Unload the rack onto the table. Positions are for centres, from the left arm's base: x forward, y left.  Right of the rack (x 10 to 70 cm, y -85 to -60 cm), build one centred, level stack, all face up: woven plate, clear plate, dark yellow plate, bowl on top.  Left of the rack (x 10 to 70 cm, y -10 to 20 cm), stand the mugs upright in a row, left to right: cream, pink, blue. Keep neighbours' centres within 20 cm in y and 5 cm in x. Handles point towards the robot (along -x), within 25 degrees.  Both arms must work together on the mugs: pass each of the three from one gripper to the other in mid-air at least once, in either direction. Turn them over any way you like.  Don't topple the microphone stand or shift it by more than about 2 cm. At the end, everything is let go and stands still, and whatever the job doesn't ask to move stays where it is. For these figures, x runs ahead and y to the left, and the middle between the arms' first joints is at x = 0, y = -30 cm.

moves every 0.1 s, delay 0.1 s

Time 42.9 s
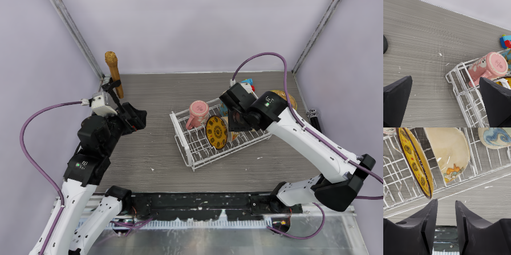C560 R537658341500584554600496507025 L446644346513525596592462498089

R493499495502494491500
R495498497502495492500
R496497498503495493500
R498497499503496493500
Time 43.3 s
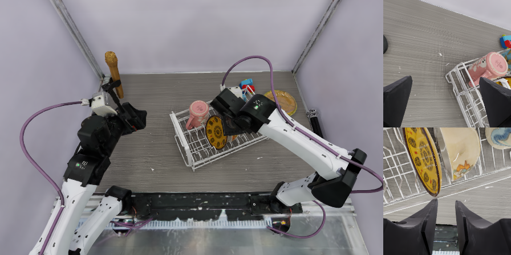C560 R534660339501585553599491513025 L446644346513525596592462498089

R497498498503495493500
R497499499503495493500
R498499500503496494500
R500497501503497495500
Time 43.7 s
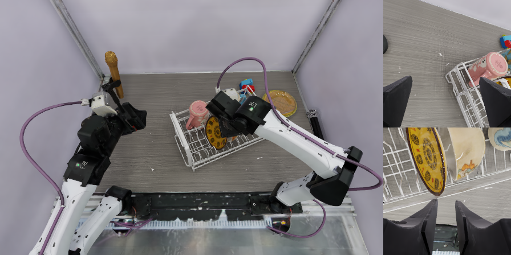C560 R532661338501585553598488517025 L446644346513525596592462498089

R501496501503499496500
R502496501503499496500
R502496502503499496500
R502495501503499496500
R502495501503499496500
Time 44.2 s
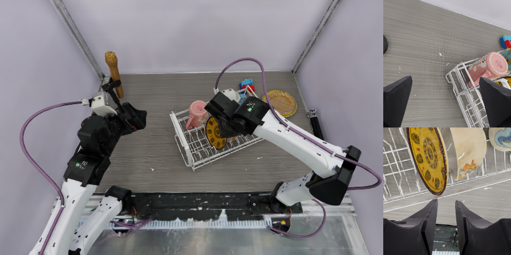C560 R531661338502585553597486518025 L446644346513525596592462498089

R502495501502499497500
R502496501
R503497501
R502499500
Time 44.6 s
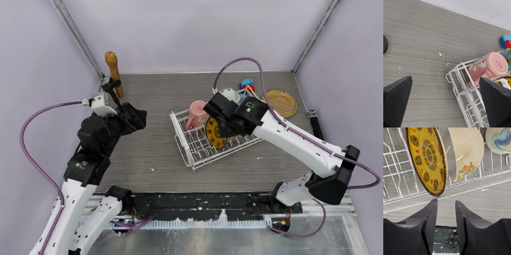C560 R531661339503584555597484519025 L446644346513525596592462498089

hold
hold
hold
hold
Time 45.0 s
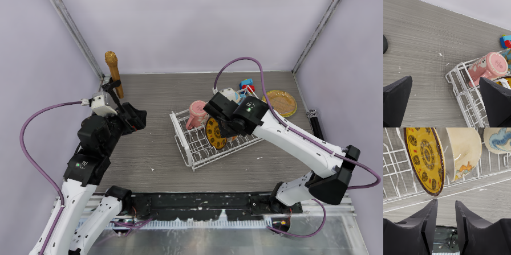C560 R532660339504584555597483519025 L446644346513525596592462498089

R498506504500501502500
R496511509499501503500
R495518513499501504500
R495524515498501504500
R496524512497500503500
R495522510498499503500
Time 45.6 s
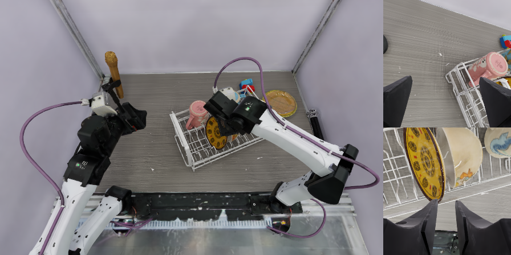C560 R532663342504583555597484518025 L446644346513525596592462498089

R494519509498499503500
R495518507498499503500
R497517507498500503500
R497515505498500503500
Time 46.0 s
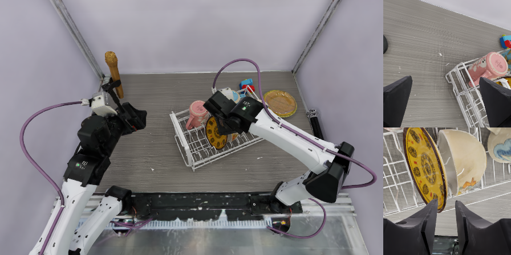C560 R531666344503583555597484519025 L446644346513525596592462498089

R498516504498500503500
R498516504498500502500
R498517505498500502500
R498515504498500502500
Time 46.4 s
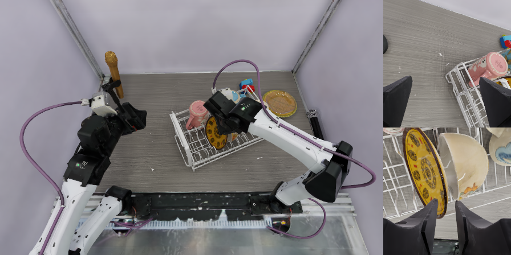C560 R531668346503583555597485518025 L446644346513525596592462498089

R498513502498500502500
R498511500498500502500
R499510500497500502500
R499510499497500502500
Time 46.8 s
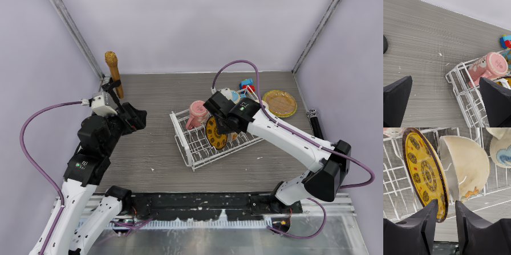C560 R531669347503583556597485518025 L446644346513525596592462498089

R499510499497500502500
R499509499
R499505499
R498502500
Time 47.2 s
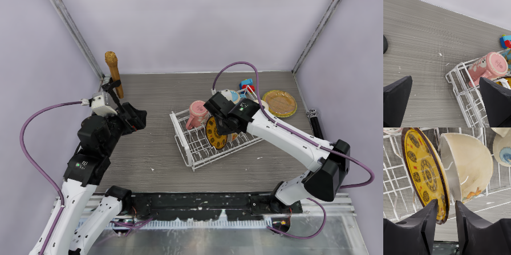C560 R531671346502584554597486519025 L446644346513525596592462498089

hold
hold
hold
hold
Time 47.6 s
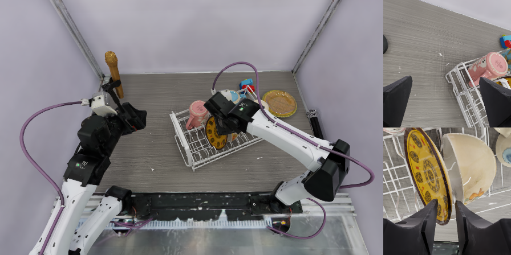C560 R530672346501585553597487519025 L446644346513525596592462498089

hold
R501500500500500500475
R501500500500500500475
R501500500500500500484
R497500499
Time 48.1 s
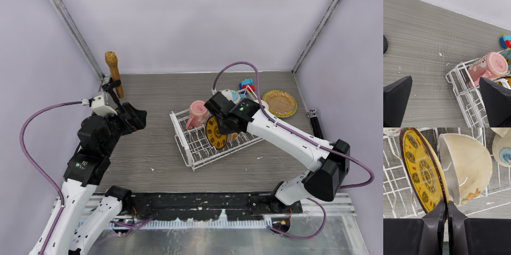C560 R531672347502584554597486518005 L446644346513525596592462498089

R497500499
R497500499
R497500499
R497500499
R500495500
R502490501
R507479503
R511468505
R514454504501499502496
R516443501502499503496
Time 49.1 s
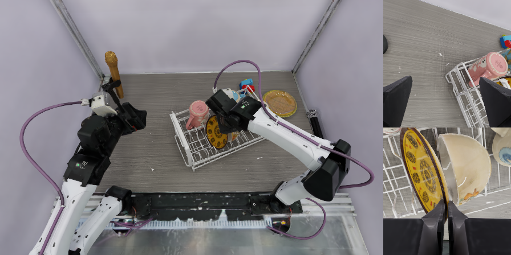C560 R532670347501586552597487519005 L446644346513525596592462498089

R514442491505500509496
R514444481506502514496
R516449482507506519496
R516450489508511522496
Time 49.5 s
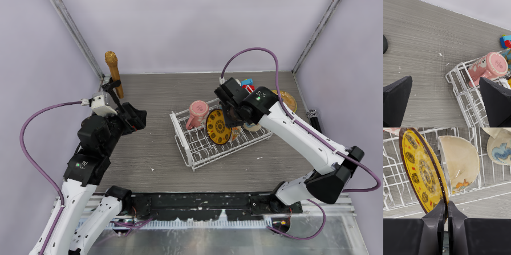C560 R534658345493585552598496520005 L446644346513525596592462498089

R515458504508516524496
R513466513507519524496
R511471522507520524496
R510473528508521524496
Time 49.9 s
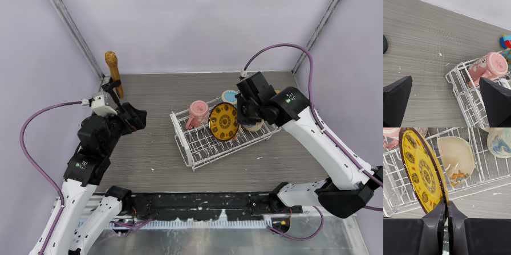C560 R539649345484581557599514507005 L446644346513525596592462498089

R511475533510522524496
R513476537510523523496
R516477542511523523496
R518476546513523523496
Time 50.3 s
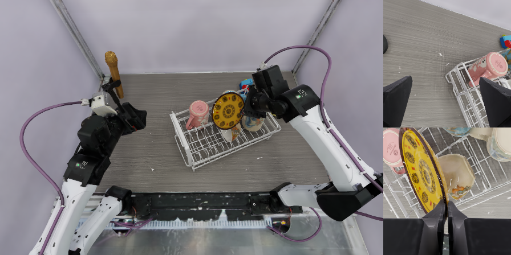C560 R545648352483577561594531486005 L446644346513525596592462498089

R521480548513523522496
R522482547513522520496
R516480539512517516496
R517482540513517515496
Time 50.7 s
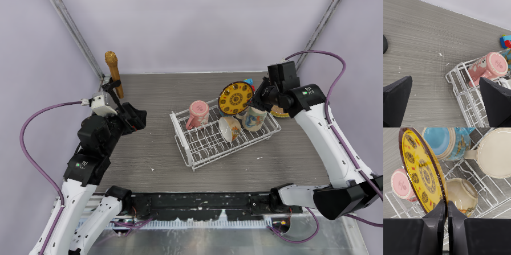C560 R553649363486572568583546468005 L446644346513525596592462498089

R520486541512517514496
R522489540511516514496
R527491541511517513496
R529491540512517513496
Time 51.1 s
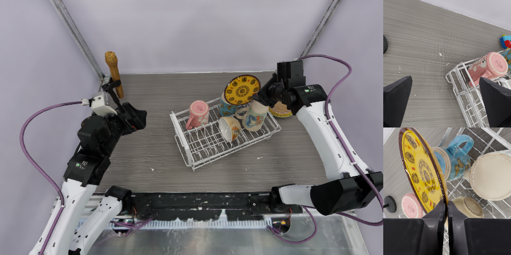C560 R560651371490569572571555457005 L446644346513525596592462498089

R529491539513517512496
R532493538513517512496
R533493538514517511496
R535494537514517511496
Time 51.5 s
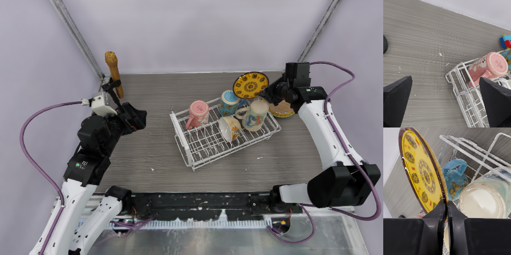C560 R570657379496567574558562448005 L446644346513525596592462498089

R525488531513513509496
R526489529513513508496
R528491528513513508496
R534497528513515509496
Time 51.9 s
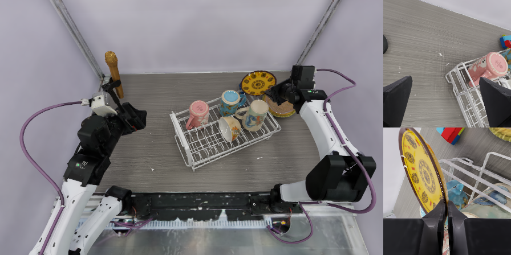C560 R578662384501565576546567442005 L446644346513525596592462498089

R529494525512513507496
R529495523512513506496
R529494522513513506496
R536498523514515507496
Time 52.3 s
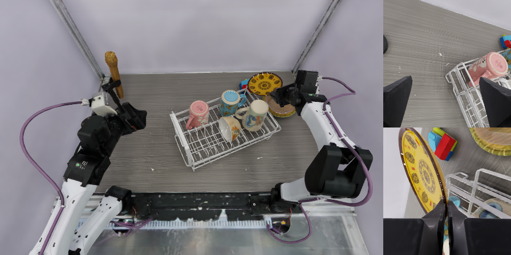C560 R586669387506564576535570438005 L446644346513525596592462498089

R531495521513513506496
R530498519512513505496
R529498517513512505496
R534502517514514506496
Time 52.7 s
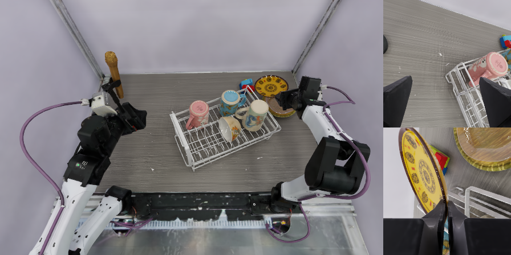C560 R595677389511564576523573436005 L446644346513525596592462498089

R530497515512512504496
R529499513512512504496
R526499512513512504496
R528502511513513504496
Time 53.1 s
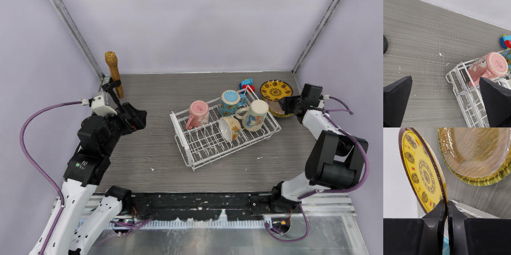C560 R602685388516564576512575435005 L446644346513525596592462498089

R527501511512512503496
R523497511511510502496
R519491512512509501496
R517488512513508500496
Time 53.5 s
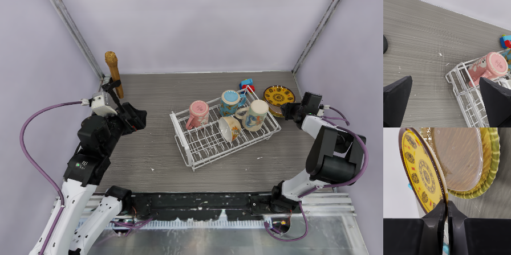C560 R606694387519564574502575434005 L446644346513525596592462498089

R516488511512507499496
R515488511510507499496
R515486512510506499496
R515485512510506499496
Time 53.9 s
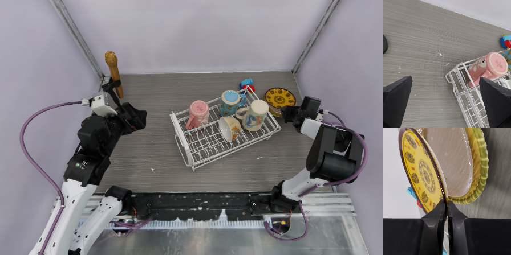C560 R608698386520563575498577436005 L446644346513525596592462498089

R515486511510506499496
R514488510509506499496
R513486510509505498496
R512483511509505498496
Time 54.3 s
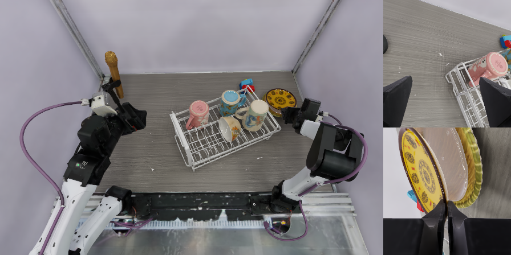C560 R609700385522563575495577437005 L446644346513525596592462498089

R512481512509504497496
R512479513509504497496
R511480512508504497496
R511480512508504497496
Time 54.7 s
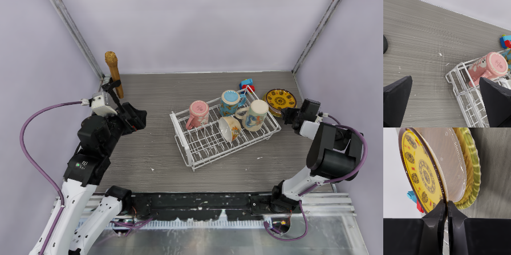C560 R609700386522562575495578437005 L446644346513525596592462498089

R510482511507503498496
R509484509506503498496
R507487507505502498496
R504490506503501498496
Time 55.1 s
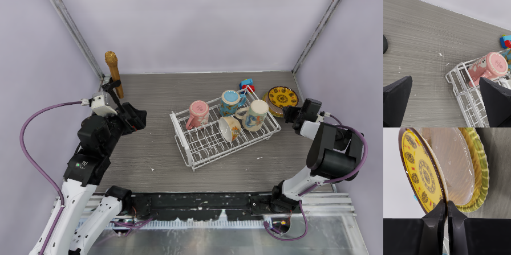C560 R611698387524559577494580441005 L446644346513525596592462498089

R502491505
R501493504
R500495503
R499498500
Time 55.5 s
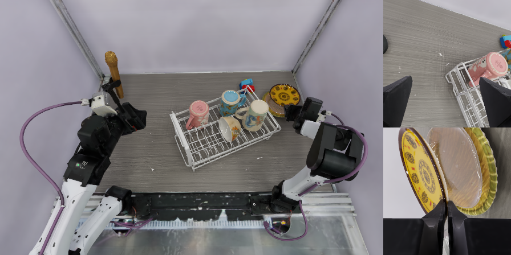C560 R612696388526556579495582443005 L446644346513525596592462498089

R498501499
R498501499
R498501499
R498501499
R498501499
R498501499
R498501499
R499501499
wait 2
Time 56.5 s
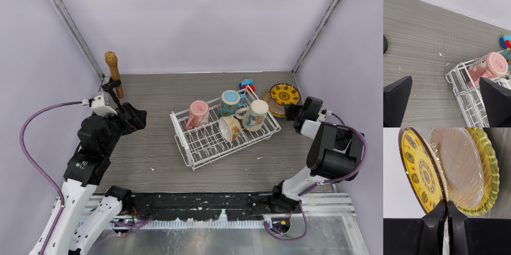C560 R612696389526556578495582443005 L446644346513525596592462498089

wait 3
R499505500499500500496
R499511501497500499496
R499517501
R499523501
R498526501
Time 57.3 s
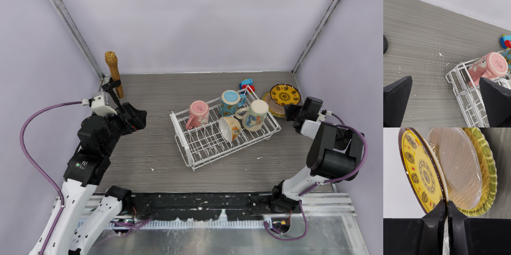C560 R613697388527557578494581442005 L446644346513525596592462498089

R498525501
R497518500
R497514499
R497513497
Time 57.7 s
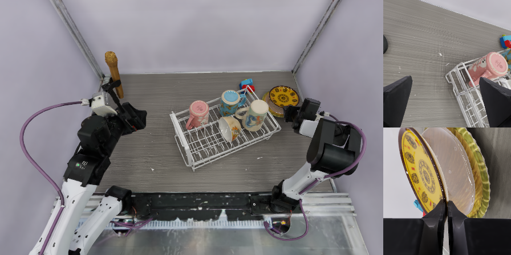C560 R613700389527558577494581441005 L446644346513525596592462498089

R496514496
R496515496498499500514
R496516495498499500508
R496515495497499500507
